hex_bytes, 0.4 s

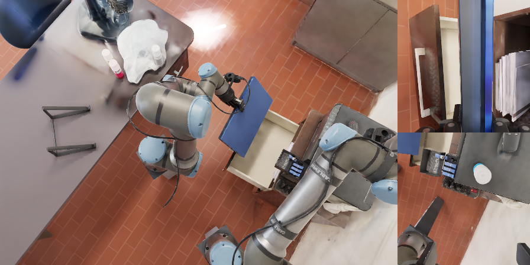R 498 994 90, -4 99 -16, 97 0 -23, 87. L 202 1449 458, 57 77 -30, 66 -64 -39, 26. Camera 2105, 0 97 23, 100 0 0

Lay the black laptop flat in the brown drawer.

8008008008008008000136D88538C07AF7D47DCFFE
